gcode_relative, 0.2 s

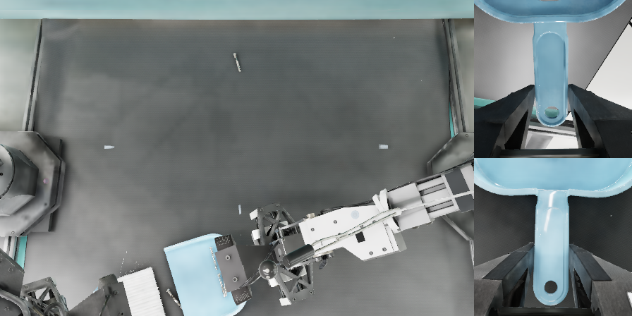R -135 -38 52, -10 30 -95, 94 34 0, 24. L -260 294 81, -14 19 -97, -93 -36 6, 24. Camera -166 -7 806, 27 2 -96, 1 -100 -2

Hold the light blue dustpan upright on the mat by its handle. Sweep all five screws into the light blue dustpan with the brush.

T1 G91 G1 X0.0 Y0.0 Z0.0 A0.3 B0.0 C0.0 S0.0
T2 G91 G1 X0.0 Y0.0 Z0.0 A0.0 B0.0 C0.0 S0.0
